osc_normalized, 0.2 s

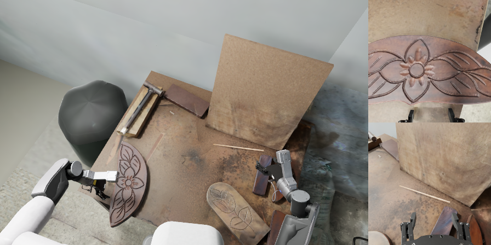R 462 -328 193, 79 21 -58, 25 -97 0, 70. L 354 371 22, 0 -38 -93, -100 0 0, 70. Camera 27 33 1292, 48 0 -88, 5 -100 2

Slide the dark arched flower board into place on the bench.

[0.000, 0.000, 0.000, 0.000, 0.000, 0.000, -1.00, -0.007, -0.035, 0.005, -0.002, 0.003, 0.005, -1.00]
